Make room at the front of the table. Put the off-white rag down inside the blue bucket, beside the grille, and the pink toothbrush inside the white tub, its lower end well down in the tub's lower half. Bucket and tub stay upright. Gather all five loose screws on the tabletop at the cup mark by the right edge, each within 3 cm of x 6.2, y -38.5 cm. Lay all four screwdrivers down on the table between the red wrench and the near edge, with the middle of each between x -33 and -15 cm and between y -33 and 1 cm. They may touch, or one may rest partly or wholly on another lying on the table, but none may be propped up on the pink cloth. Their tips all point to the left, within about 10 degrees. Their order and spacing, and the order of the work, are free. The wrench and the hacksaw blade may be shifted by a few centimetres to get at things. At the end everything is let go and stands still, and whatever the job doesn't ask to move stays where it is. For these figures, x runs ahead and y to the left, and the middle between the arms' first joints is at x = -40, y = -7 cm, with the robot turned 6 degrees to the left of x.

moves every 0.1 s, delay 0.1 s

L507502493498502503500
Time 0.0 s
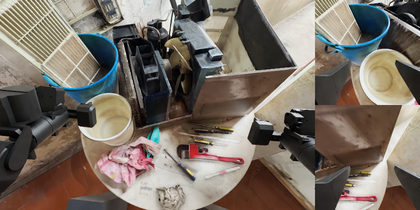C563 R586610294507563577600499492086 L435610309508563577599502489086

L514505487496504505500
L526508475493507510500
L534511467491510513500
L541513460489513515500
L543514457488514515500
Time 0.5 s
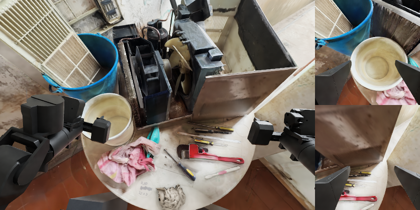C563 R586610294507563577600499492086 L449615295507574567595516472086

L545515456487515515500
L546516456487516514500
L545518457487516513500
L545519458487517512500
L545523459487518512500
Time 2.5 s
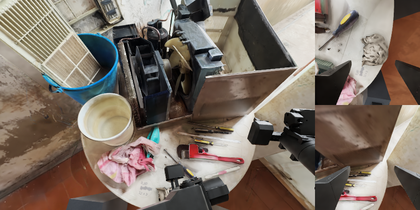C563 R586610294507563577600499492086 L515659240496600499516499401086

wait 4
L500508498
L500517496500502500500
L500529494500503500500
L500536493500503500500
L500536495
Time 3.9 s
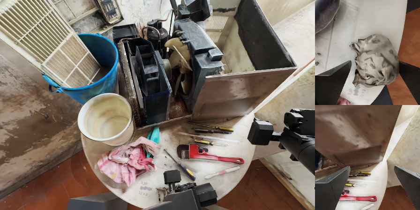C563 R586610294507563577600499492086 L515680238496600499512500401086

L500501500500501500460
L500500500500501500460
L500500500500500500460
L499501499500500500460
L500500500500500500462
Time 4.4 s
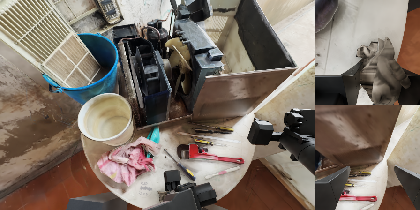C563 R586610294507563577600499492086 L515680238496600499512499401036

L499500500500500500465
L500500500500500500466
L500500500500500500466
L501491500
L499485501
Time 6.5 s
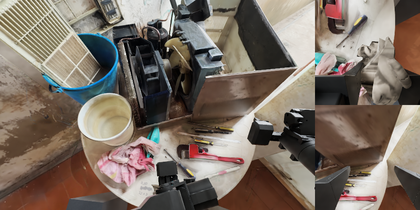C563 R586610294507563577600499492086 L508644247511598515510514401035

L473445529516502489490
L471448532517502490490
L467452536517502492490
L463454539518501493490
L459459543518500495490
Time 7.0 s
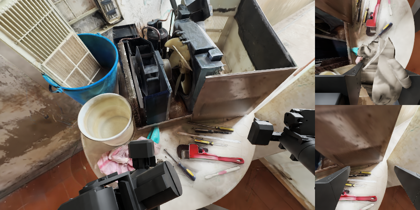C563 R586610294507563577600499492086 L493618264528587541510540409035

L456464545518500497490
L454468546518499499490
L453470547519499499490
L453470546518499499490
L454470546518499499490
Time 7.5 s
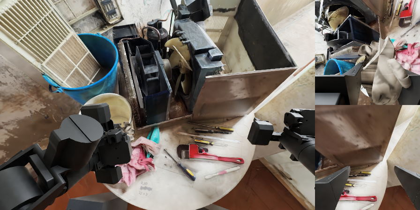C563 R586610294507563577600499492086 L469601288530569566513566426035

L455471548517499500490
L457473551517499500490
L461477556516500500490
L466481560515500501490
L473488565512501502490
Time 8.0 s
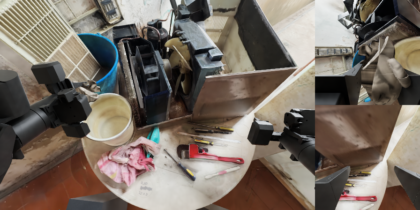C563 R586610294507563577600499492086 L448589315530548583515583447035

L478492567510502502490
L483497570509502503490
L488501571508502504490
L491502571507502504490
L491504570506502504490
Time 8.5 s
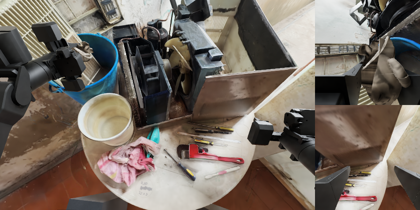C563 R586610294507563577600499492086 L439589350531537588509591459035

L491514558503502504490
L492526547500503505490
L495540529495504506490
L497549517491504506490
L498552508489504505490
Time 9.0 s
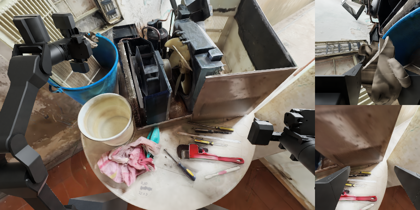C563 R586610294507563577600499492086 L435605370532542585499590455035

L499552504488504504490
L499552501486504504490
L499550499485504504490
L500548498486504504490
L501544497487503503490
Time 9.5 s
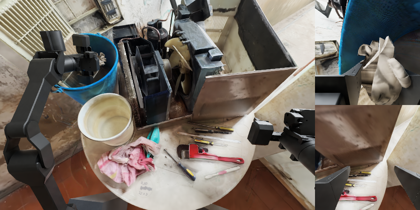C563 R586610294507563577600499492086 L435630370535563569490576436035

L502541496487503502490
L503540495487503502490
L503539495488502502490
L503537495489502501490
L501529496492501501490
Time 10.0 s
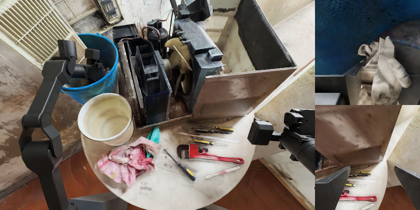C563 R586610294507563577600499492086 L437650367536577553484561422035

L500520497494501501490
L500511499496501501540
L499504500499500500540
L498502500500499500540
L499501500500499500527
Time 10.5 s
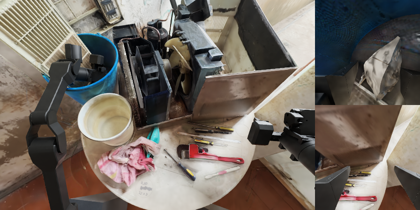C563 R586610294507563577600499492086 L437656366536580548483556419079

L500499500500500500507
hold
hold
hold
hold
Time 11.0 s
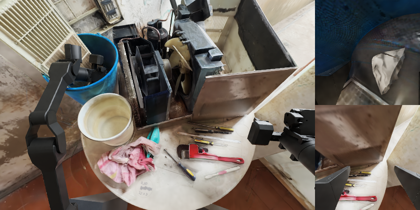C563 R586610294507563577600499492086 L437655366536580548484556419086

hold
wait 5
L498492497501500500500
L496482494503499500500
L495473495506499500500
L495469496508499500500
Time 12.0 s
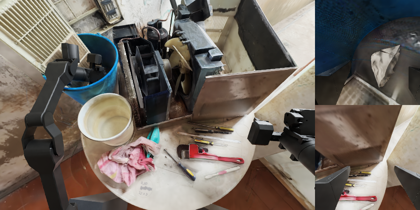C563 R586610294507563577600499492086 L436649365535578552484559421086

L496468499508499500500
L497469501508498500500
L498475501507499499500
L498481501506499499500
L499491500
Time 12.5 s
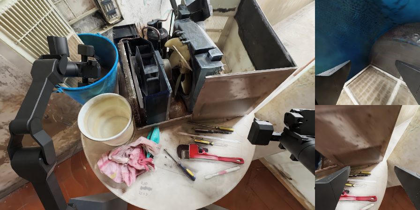C563 R586610294507563577600499492086 L434636365534571562486569429086

L500498500
hold
hold
hold
hold
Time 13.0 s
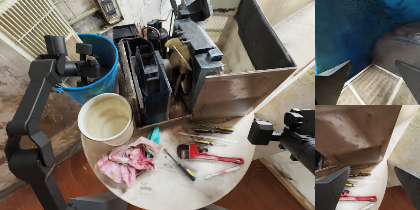C563 R586610294507563577600499492086 L434635365534570563486570430086

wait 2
L500489501503499499500
L500478502507498499500
L500460503512496498500
L500447504516496497500
L502439502517495495500
L503436500517494493500
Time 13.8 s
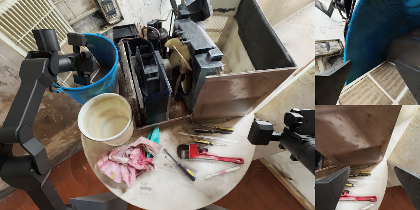C563 R586610294507563577600499492086 L434615368532554578493583445086

L505438492514494492500
L507442485511495492500
L509458466506497493500
L510474451501497494500
L511487437497498495500
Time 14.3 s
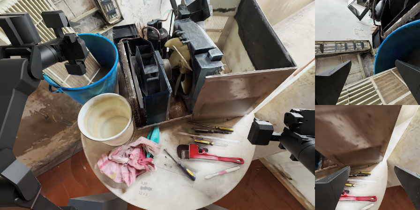C563 R586610294507563577600499492086 L437591356531537588508591459086

L512494430495498496500
L514499427494499496500
L516502428493499496500
L523507432491500495460
L529512434489500494460
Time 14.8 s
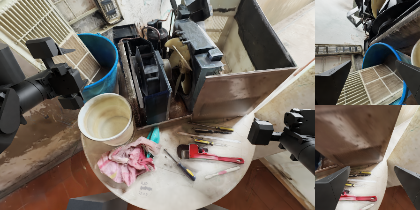C563 R586610294507563577600499492086 L446589321531544584515585450070

L537520440486501493464
L542526446485502492486
L546531453484502491506
L549534457484502491500
L551535459483503491500
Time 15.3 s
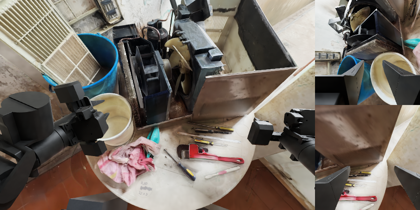C563 R586610294507563577600499492086 L468601294540559570524567430036

L551535459483503492500
L551535460483503492500
L551536461483502492500
L552537465484502492500
L553538467485502492500
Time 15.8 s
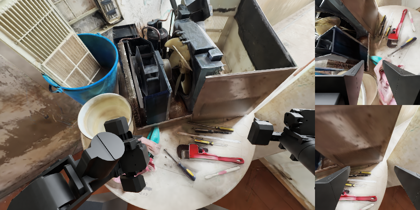C563 R586610294507563577600499492086 L495620274552570549529540413036

L553541471486502493500
L554542475487502494500
L555543480488502495500
L556545484489502496500
L556546488490502496500
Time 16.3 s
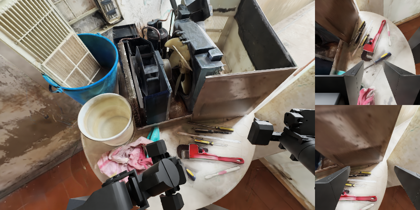C563 R586610294507563577600499492086 L522642262559574533529518406036

L556546491491502496500
L553543493492502496500
L550541493493502497500
L542534494494502498500
L535528495495502498500
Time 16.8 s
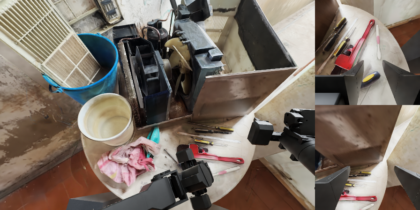C563 R586610294507563577600499492086 L546665258564574521527504404036

L524517497496501498500
L516513497
L508506499
L504501499
hold
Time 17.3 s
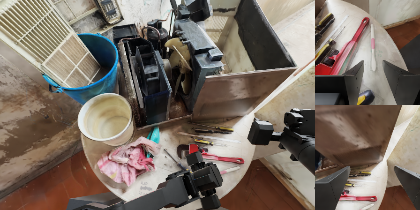C563 R586610294507563577600499492086 L553671257565574518526500403036

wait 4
L504507500
L507515500
L507519499
L507518500500501500500
L505515501
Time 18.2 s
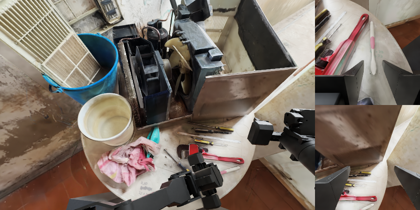C563 R586610294507563577600499492086 L556677257565574517526500403036

L503513501
L501507500500500500464
L500502500500500500464
L499500501500500500480
L500500500500500500491
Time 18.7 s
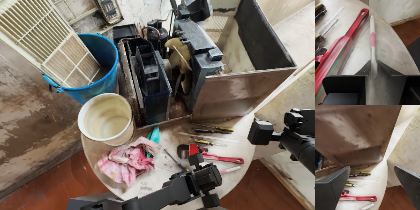C563 R586610294507563577600499492086 L557680258565574517526500403009

L499501500500500500491
L500500500500500500491
L498491500
L498480499
L497471498
L497465499
